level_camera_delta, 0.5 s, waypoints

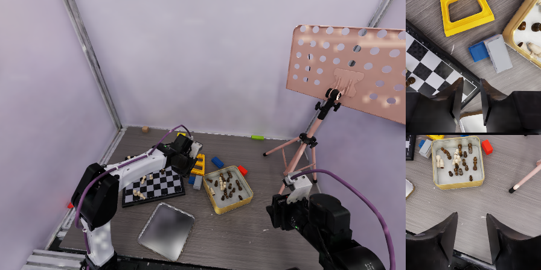R 241 561 251, -22 52 82, 97 0 25, 45. L -59 730 480, 30 86 41, 82 -1 -57, 26. Camera 828, 2 71 71, 100 -3 0

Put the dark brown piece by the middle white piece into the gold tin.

R500500500500500500501 L421489523505467499501
